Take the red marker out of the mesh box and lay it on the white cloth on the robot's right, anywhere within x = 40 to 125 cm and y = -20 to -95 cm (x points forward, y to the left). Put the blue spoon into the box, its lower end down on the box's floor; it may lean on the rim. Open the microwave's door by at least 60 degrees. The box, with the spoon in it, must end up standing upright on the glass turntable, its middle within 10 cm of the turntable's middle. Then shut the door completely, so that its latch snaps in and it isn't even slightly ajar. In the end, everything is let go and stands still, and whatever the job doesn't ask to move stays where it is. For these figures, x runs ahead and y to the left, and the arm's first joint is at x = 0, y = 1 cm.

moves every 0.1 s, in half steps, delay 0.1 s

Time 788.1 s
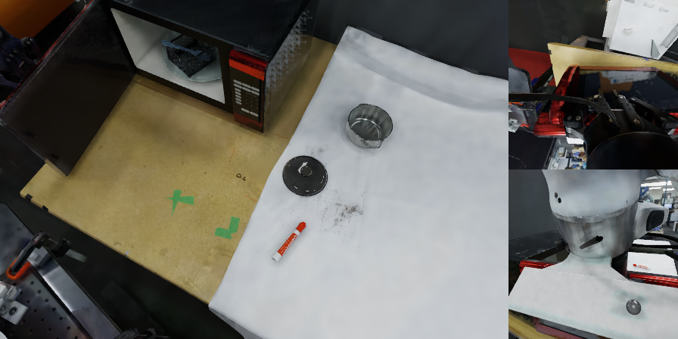C565 R380662375534594493524499597026e356527286

R672486436497422500500
R673484447497420500500
R671484457496420498500
R669486476497418493500
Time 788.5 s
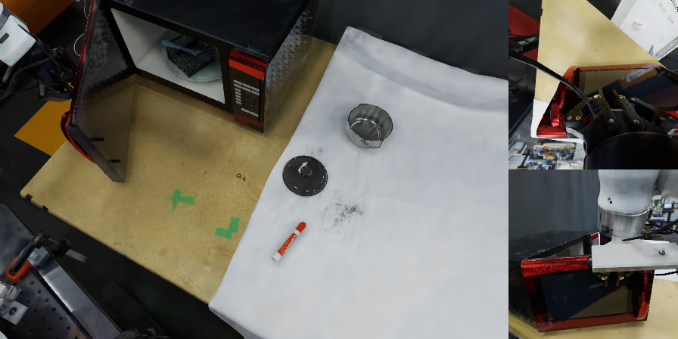C565 R406662369535594506487499599026e367521284

R668486495498418488500
R667490519501418486500
R667492537503418485500
R664498563505418483500
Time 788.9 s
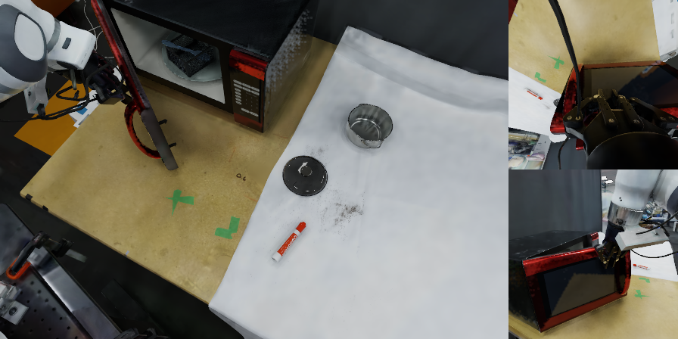C565 R432659371534592522450498587026e381521285

R660506584505418483500
R635510597506428485500
R610514601504436486500
R577518589504450489500
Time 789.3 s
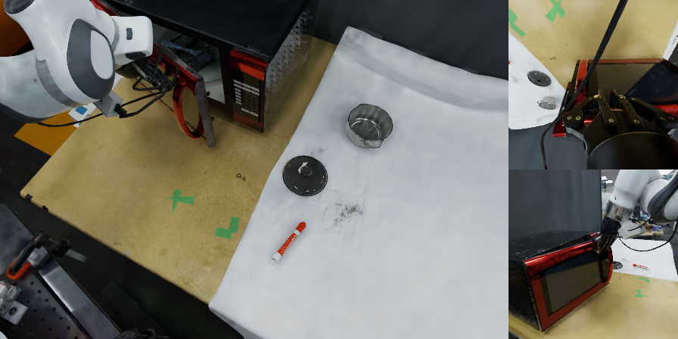C565 R453658381529588537424498564026e400525287

R552520577502460490500
R532522559501470492500
R524522545499476493500
R523516541499478496500
